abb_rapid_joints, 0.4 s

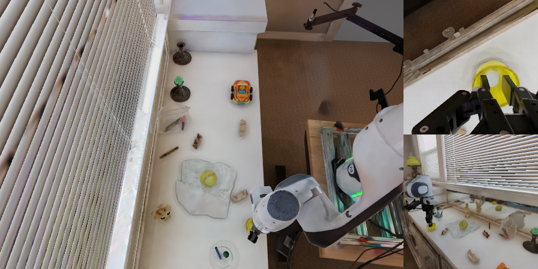R joints 23 6 6 -145 -3 151 60, 401 228 41, 0 0 -100, 47 88 0, 24. Camera 580 365 989, 4 -45 -89, -100 -9 0
MoveAbsJ [23.0,6.3,6.0,-145.0,-2.5,151.0,60.1], vmax, fine, tool0;
g_MoveTo 23.6;

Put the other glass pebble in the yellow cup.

MoveAbsJ [23.1,6.5,6.0,-144.5,-3.4,150.7,60.8], vmax, fine, tool0;
g_MoveTo 24.3;
